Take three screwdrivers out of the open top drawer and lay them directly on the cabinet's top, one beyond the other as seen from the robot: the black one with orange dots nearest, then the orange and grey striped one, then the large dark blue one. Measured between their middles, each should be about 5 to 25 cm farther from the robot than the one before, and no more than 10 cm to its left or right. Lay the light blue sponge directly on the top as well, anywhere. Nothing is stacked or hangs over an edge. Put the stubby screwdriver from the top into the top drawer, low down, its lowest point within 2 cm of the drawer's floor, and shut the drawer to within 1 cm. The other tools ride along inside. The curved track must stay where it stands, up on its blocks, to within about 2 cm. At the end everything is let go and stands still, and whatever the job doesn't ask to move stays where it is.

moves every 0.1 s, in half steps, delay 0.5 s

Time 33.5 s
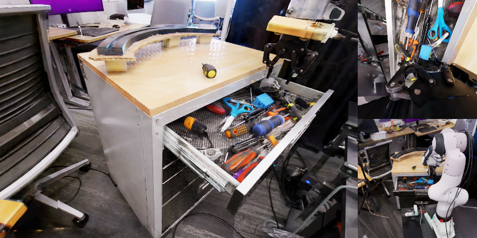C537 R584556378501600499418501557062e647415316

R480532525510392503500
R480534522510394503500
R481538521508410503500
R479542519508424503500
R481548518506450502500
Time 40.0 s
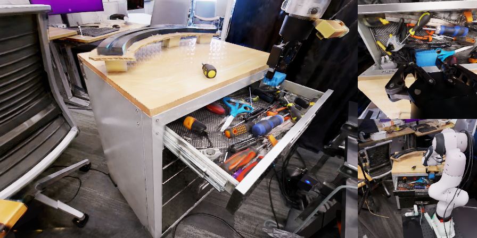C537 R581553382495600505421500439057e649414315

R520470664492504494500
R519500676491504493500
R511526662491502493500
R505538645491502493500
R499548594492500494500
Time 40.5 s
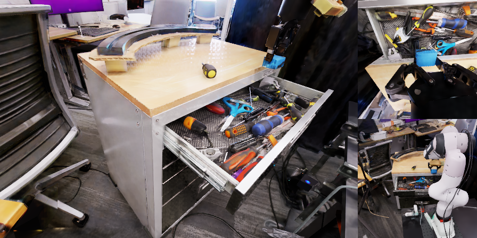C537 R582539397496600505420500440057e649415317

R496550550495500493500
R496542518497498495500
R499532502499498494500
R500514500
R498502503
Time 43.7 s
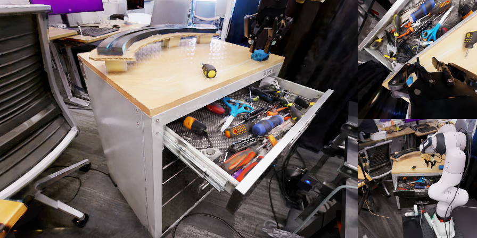C537 R565538385502600499400502505042e645416318

R477604387500598503500
R487638420500596503500
R497636459499574502500
R501620480498556503500
R504576495498534503500
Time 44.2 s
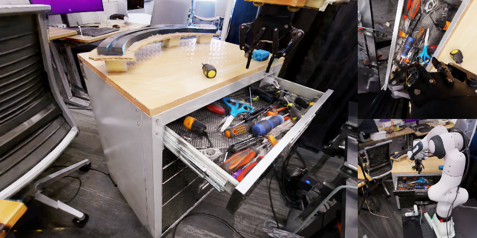C537 R552542352501600500419501558042e643415311

R504540501498518503500
R503512502500508503500
hold
hold
hold
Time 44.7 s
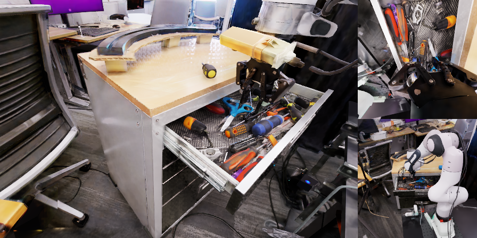C537 R550562342501600500453500588042e636419317

R504498501
R507500501
R508500499
R508500499
R508498499
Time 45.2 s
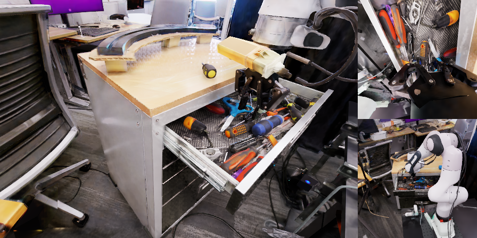C537 R550564342500600500455501590042e633420320

R507498498
R504498498
hold
hold
hold
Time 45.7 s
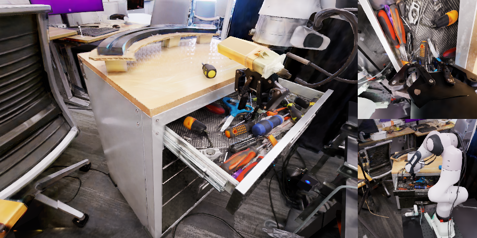C537 R550564342500600500456500590042e634420319

hold
hold
R494514501
R492530501
R486550502498498499500
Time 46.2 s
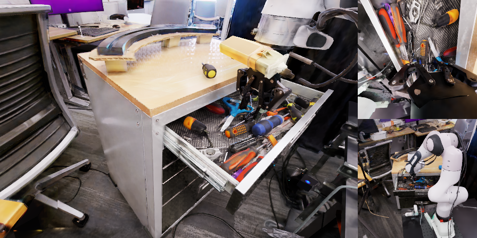C537 R551564342500600501456499590042e633420319

R482568501497496500500
R482572501
R482568501
R482562503
R481556505
R481552505
R482550503
R482538503
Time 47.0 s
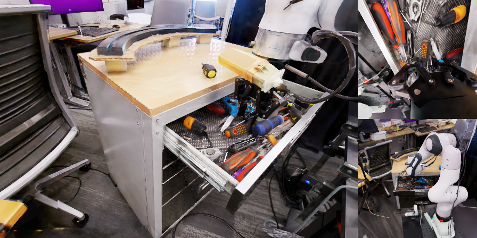C537 R551572342500600501454499589042e630423322

R483528505e474522510
R483518505498500499460e478516505
R483514505498500499460
R485512503498500499462
R489516504497500498471
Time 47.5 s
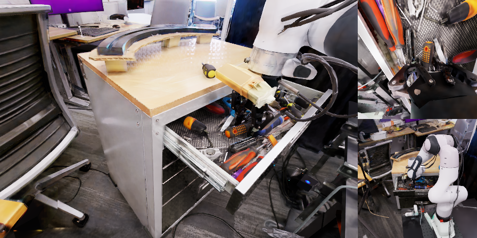C537 R551579342500600500454499589042e625427326

R489516504496500499473
R489516504496500499473
R489516504496500499473
R490516503
R493502502
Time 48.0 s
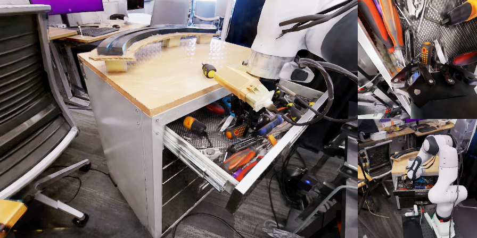C537 R550580342499600501454498589028e624427326

R496486502
R498462499
R501438498
R506396499
R513364500
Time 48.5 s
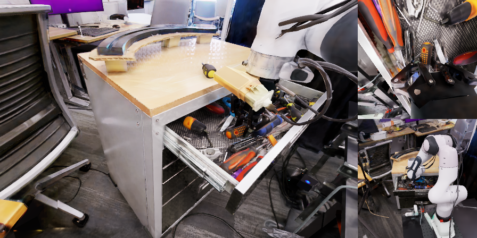C537 R550580342499600501455499589028e624427325

R519366502
R524384501504496495490
R528426500504496495490
R531460496501496496490
R531484496499496494490
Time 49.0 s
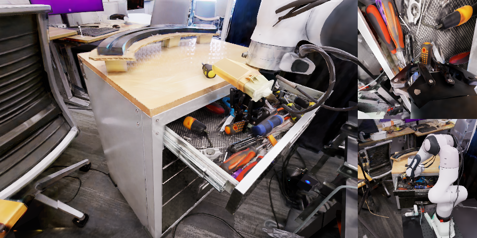C537 R547571342498600498456500590028e628424322

R528492497499496494490
R524492499499496494490
R521490499
R518488499
R513490500
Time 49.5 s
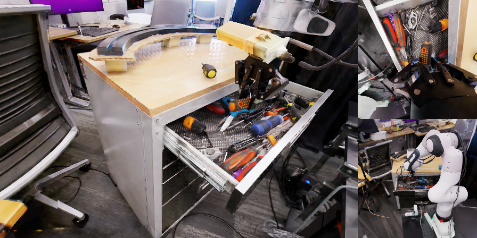C537 R547558342498600501455498589028e636418315

R508492499
R504496498
hold
hold
hold
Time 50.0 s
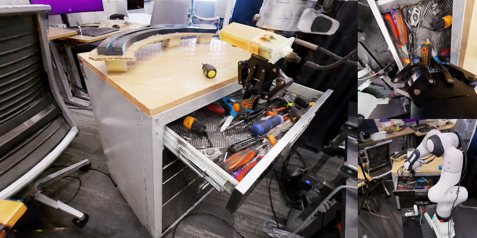C537 R550557342500600500454500589028e637417314

hold
hold
hold
hold
hold
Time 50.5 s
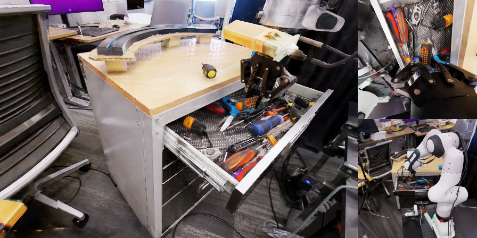C537 R551556342500600500454500589028e638417313

hold
R496488512
R497474523499498502490
R498440554500492500490
R496406582500486500490
R493396617500482500490
R492402639500480500490
R494434656500480500490
R490466663498480499490
R486494668498480499490
R481512674500480497490
R480538650498484496490
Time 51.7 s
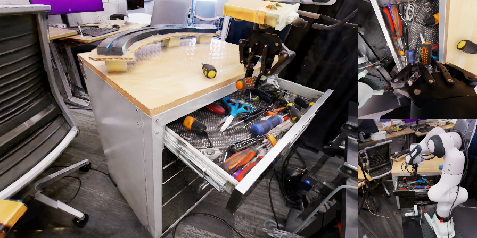C537 R551543357500600500447500585028e641416313

R478558623498486496490
R480566576498490496490
R484566543501494496490
R485554522502496497490
R488542516504496498490
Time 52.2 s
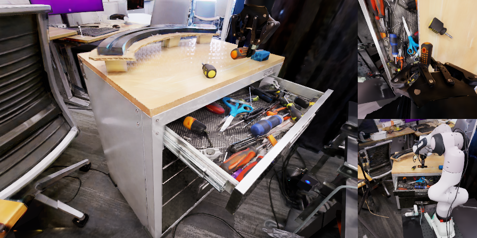C537 R552537386498600500438499578028e640419322

R488526516506498499490
R486516517507498501490
R487510520507498501525
R488508518507498501525
R488508518507498501525
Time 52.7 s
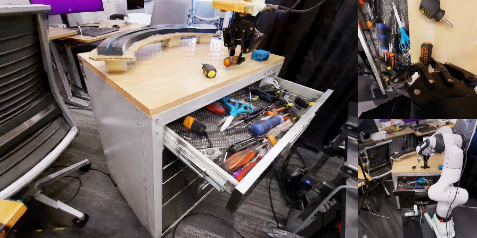C537 R551548393500600497435503576028e636425333

R489510517507498501516
R490512513506500499507
R493512509
R493508505
R496504502
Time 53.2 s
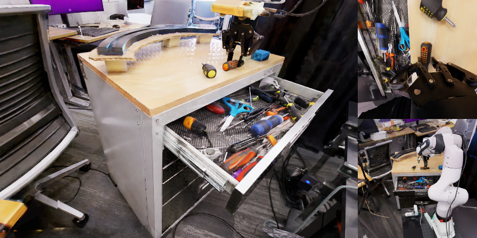C537 R551549394500600497435502576045e635425334

hold
hold
hold
hold
hold
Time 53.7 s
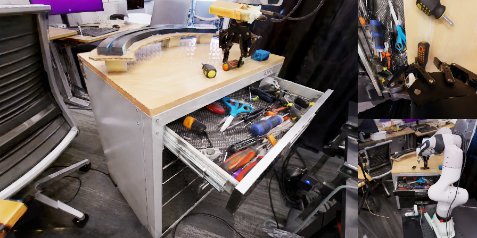C537 R550550396500600499434500575053e634426335

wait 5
R504476498
R507456495
R507418475
R509388453
R498408396492502497492
R490442349489504494492
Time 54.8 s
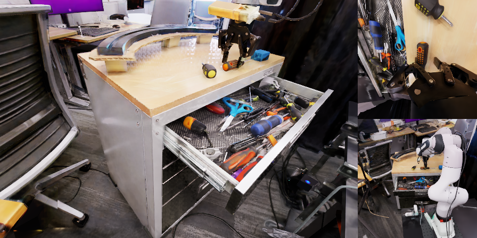C537 R549550396500600500435500576053e635426334

R484482311486504492495
R484508295486504492500
R485518297486506492500
R489516302487508490500
R489518308487508490500
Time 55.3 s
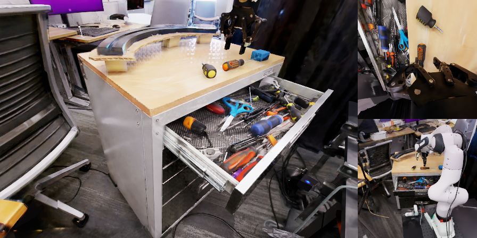C537 R547536388500600501435499576044e637422326

R489520312487508490500
R491544322486508492500
R491566332486508492500
R491604357486508492500
R486634379485508493500
